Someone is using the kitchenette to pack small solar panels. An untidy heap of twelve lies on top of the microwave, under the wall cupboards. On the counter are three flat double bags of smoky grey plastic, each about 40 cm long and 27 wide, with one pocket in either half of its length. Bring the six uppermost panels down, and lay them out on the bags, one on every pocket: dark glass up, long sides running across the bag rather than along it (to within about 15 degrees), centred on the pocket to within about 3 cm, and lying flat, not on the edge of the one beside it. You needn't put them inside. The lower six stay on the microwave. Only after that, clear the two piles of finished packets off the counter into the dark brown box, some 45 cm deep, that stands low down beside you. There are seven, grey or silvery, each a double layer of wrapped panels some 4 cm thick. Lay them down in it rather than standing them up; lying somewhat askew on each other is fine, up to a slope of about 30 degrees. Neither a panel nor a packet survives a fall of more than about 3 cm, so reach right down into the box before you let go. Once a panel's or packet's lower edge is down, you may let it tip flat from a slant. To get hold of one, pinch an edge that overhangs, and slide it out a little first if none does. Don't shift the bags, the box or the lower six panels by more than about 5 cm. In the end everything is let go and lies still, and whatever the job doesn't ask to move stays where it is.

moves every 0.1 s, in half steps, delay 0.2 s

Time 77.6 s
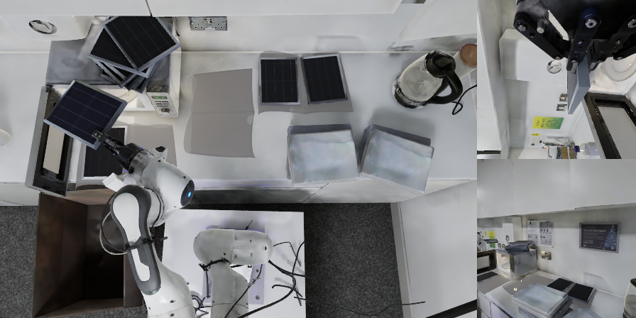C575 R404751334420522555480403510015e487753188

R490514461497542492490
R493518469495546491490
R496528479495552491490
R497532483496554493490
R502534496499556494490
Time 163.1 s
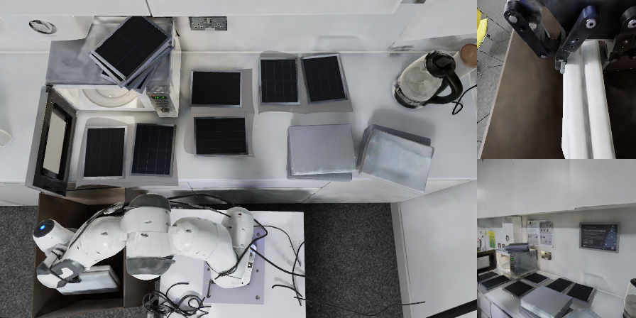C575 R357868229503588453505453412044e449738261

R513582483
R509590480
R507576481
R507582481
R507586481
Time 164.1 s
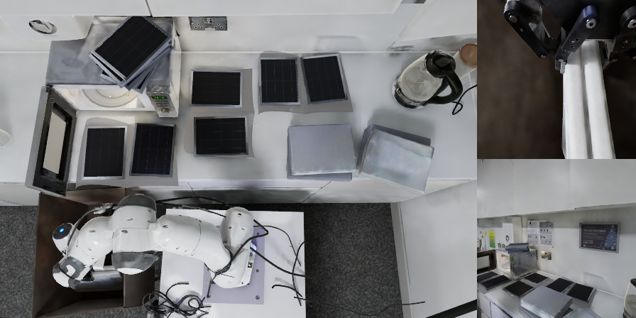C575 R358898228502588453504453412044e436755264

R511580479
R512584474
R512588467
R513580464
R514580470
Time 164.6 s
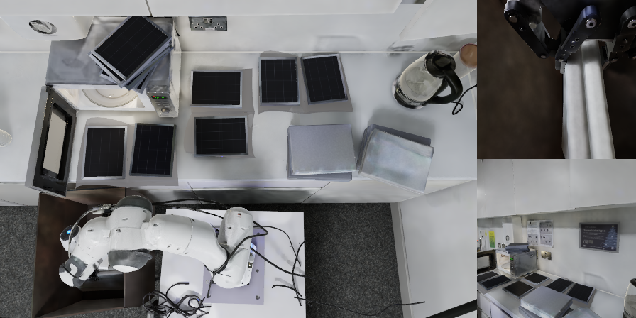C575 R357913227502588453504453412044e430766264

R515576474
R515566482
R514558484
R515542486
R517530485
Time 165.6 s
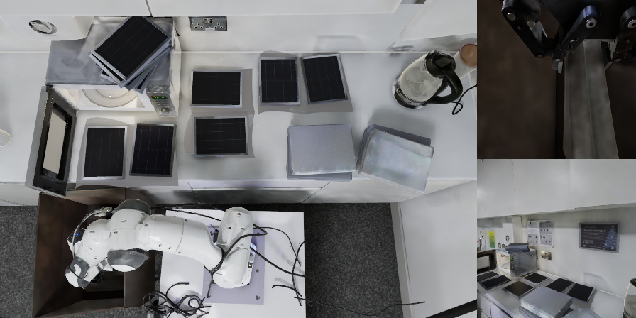C575 R355929225501588452504452412055e425781264

R539546521501494494510
R537562533501494494517
R539576540501494494510
R540588539500494493513
R540596534500494493505
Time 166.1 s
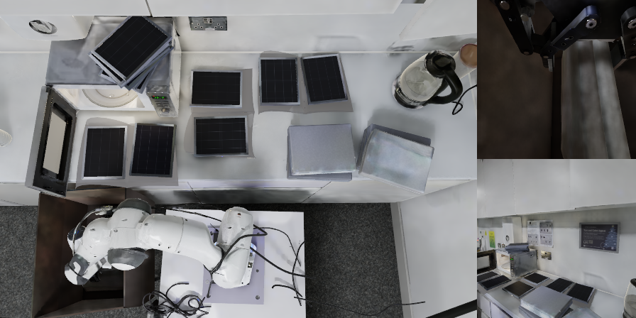C575 R354930229499588452504452412079e425783265

R540602522500492493500
R540604515500492493500
R540608496499490491500
R541612482499490491500
R542590462499490491500
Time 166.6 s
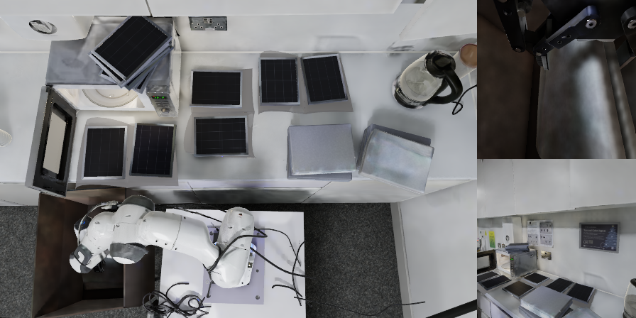C575 R353942239498588453503453412088e424792269

R544568449499490491500
R541546449500490493500
R539530453500490493500
R539520471500490493500
R539514490500490493500
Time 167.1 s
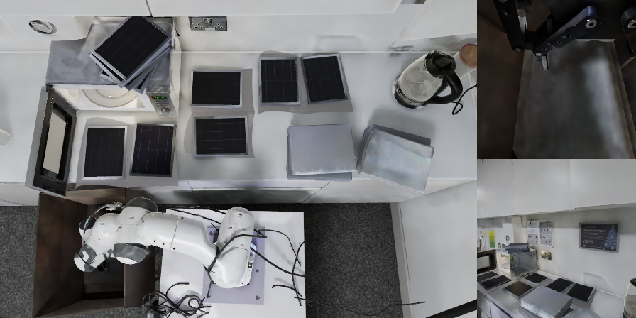C575 R354952238499588453503453412088e424802268

R540504501500492493500
R540496508500492493500
R545472508499490491500
R546448502499490491500
R553410495501490490500
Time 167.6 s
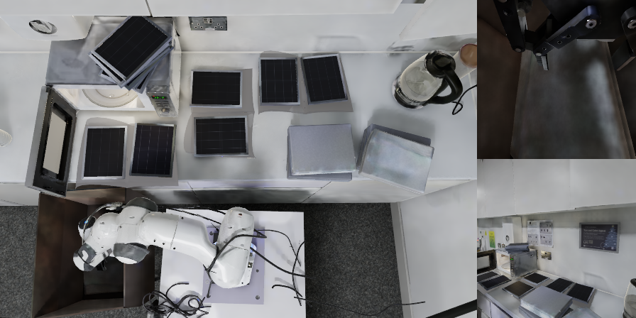C575 R352950240497588452503453412088e424801269

R566380492501490490500
R576358490500492488500
R586348494501494486500
R593344499499498484500
R597346501499500484500
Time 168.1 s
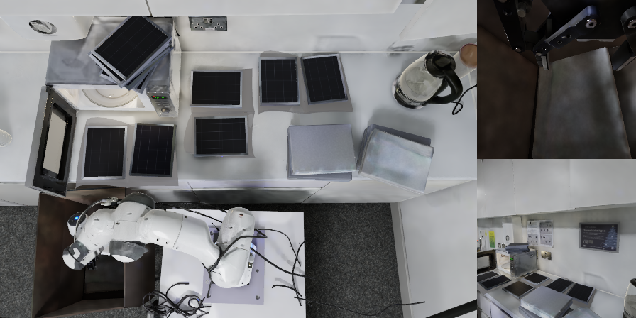C575 R348931241496587451506452413088e426785270

R601350504499502484500
R604354504498502485500
R606356508499502487500
R605358510499504487500
R608360515497506488500
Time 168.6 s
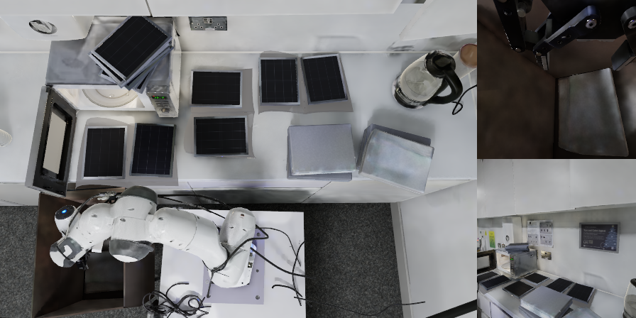C575 R350899243497586450506450414088e435760271

R609362517496506486500
R611366521496506486500
R614368524494508487500
R616372527495510489500
R618376531495510489500
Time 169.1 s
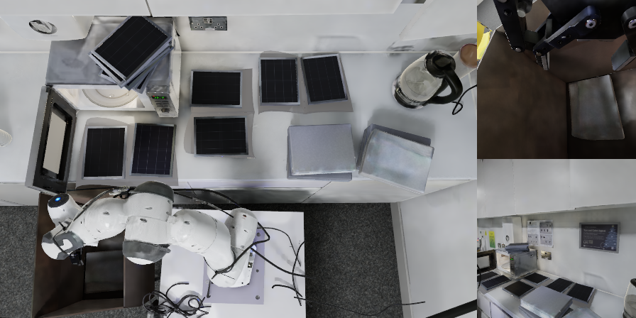C575 R357869248497585447503447415088e451739270

R621382536494510490500
R623386539493512488500
R626392544491514489500
R627396549491514489500
R628402551490514492500
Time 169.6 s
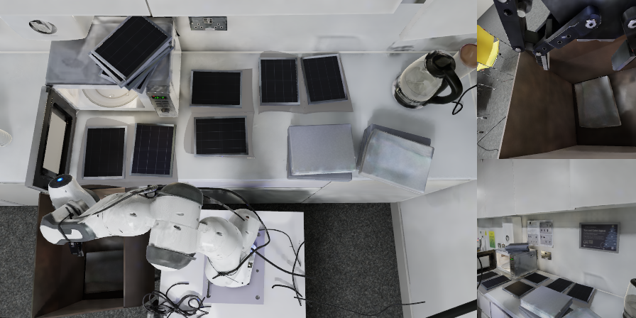C575 R369841257495582444499443418088e471725266

R629406552490514492500
R631414556489514493500
R632420557487514494500
R634428561487514494500
R636436564488512496500
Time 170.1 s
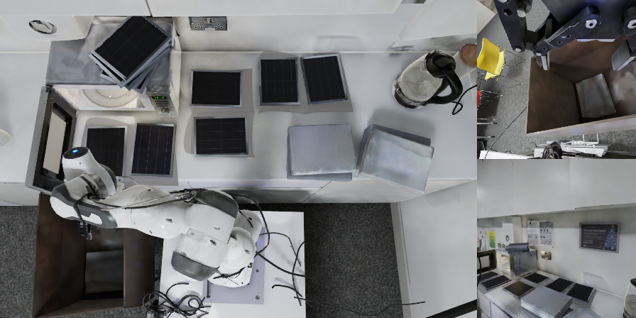C575 R385818271491579440493439421088e489718260

R619458551490508495500
R596480534492506495500
R576500517494502494500
R563514506496500493500
R553518502496500493500
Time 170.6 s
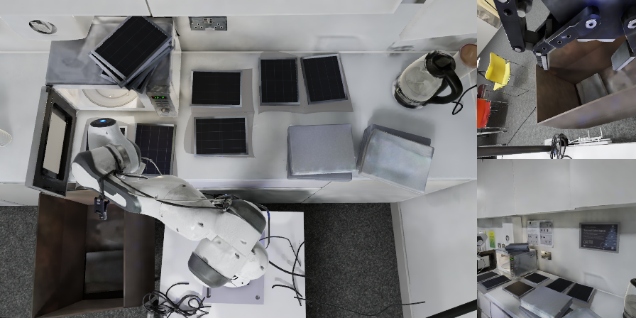C575 R402802284485575436487434426088e501716255

R549520500496500493500
R548520501496500493500
R547520499496498493500
R547518499496498493500
R545518500496498493500
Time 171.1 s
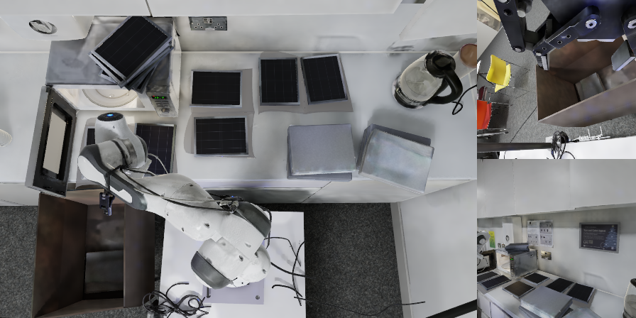C575 R406800287484575436486434426088e504716254

R541520498497498495500
R536522497497498495500
R534524493497498495500
R531526490496498493500
R531526490496498493500
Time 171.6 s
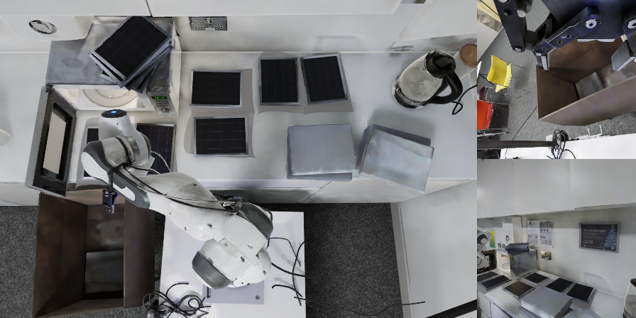C575 R408799288484575435486433427088e504716254

R530526491496498493500
R525524491
R516516492
R509508495
R502502496
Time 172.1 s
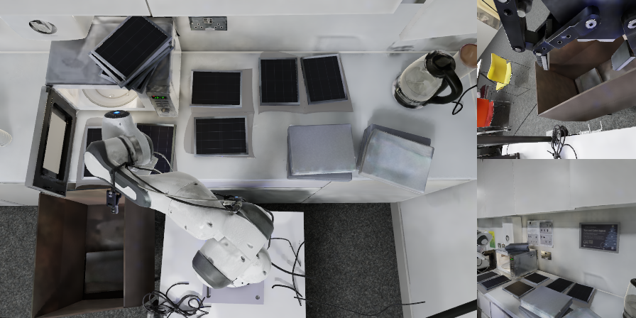C575 R411801288486574434484433428088e505716254

hold
R499496498
R497498499
hold
hold
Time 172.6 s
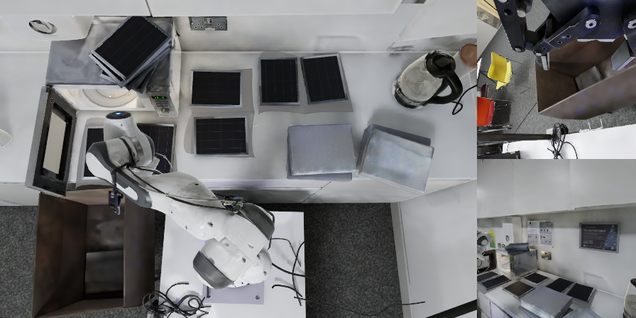C575 R412802287486574434485432428088e505716254

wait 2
R500502507e498500501
R501504525503506501500e498500501
R508508554507512500500e494500501
R516512591510520501500e490500504
R527516627514530501500e486500504
R541518658519536500500e484500508
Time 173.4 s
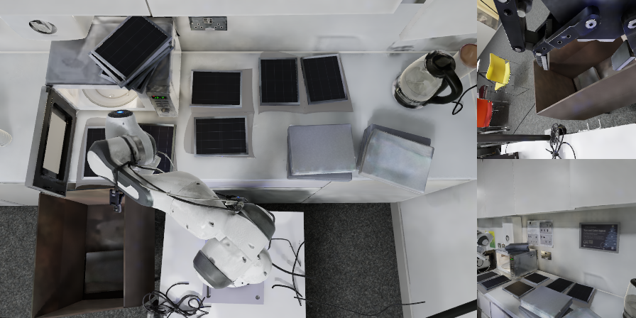C575 R413802290485575435483433427088e505716254

R557522683522540501500e480500513
R577522701525544499500e476500517
R600524716527546498500e473500524
R629522724527550495500e474502530
R658520725528552492500e475502536
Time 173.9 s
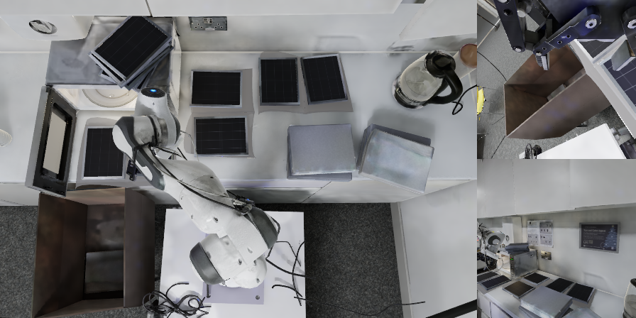C575 R426805320470582451464443427088e505716254

R689518719530554491500e480502540
R635514654521536492500e484502536
R654512642520536490500e490502537
R683510643522542486500e494502539
R736508650526550484500e500504542
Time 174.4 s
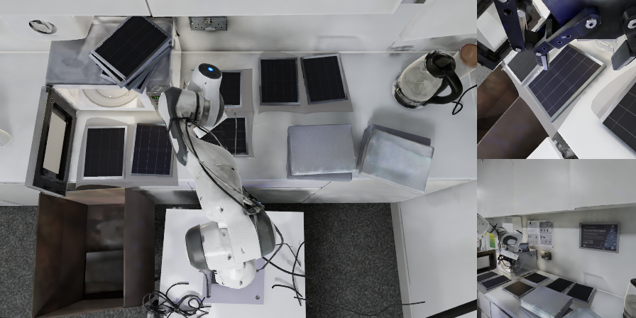C575 R459808356462590477438457435088e503716257

R682504608519536488500e501502537
R702504594518536487500e507504538
R720502583518540484500e513504539
R764500574521546480500e518504541
R697500552513534487500e515504535
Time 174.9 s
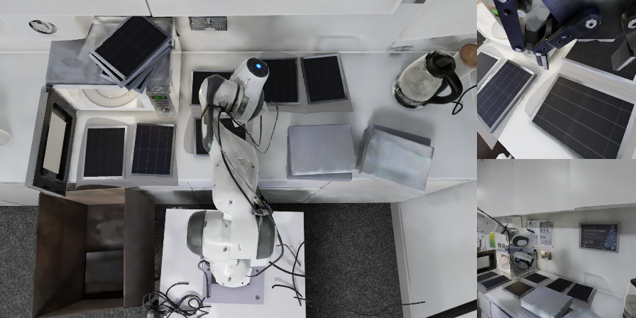C575 R498809376467595499418472450088e504716261

R702500535513532487500e519504535
R710498523514532484500e523504533
R737494507513536480500e528504530
R742494489512536481500e531506528
R726492478510534482500e533506527
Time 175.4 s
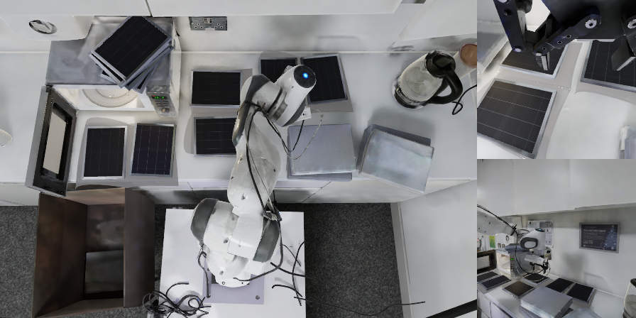C575 R541808380480597516405485471088e506717263

R693494475509528485500e531506523
R656494479508522486500e528506523
R618496486505516490500e524504520
R579498498505510492500e520504518
R546500509504504495500e515504517
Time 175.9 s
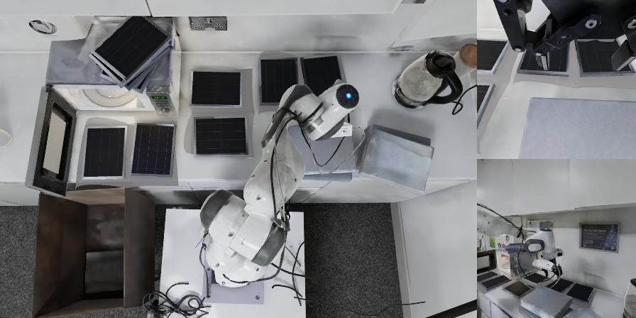C575 R580807372495597524400497492088e510717265

R525502518
R514502519
R513502520
R513502518
R515502517
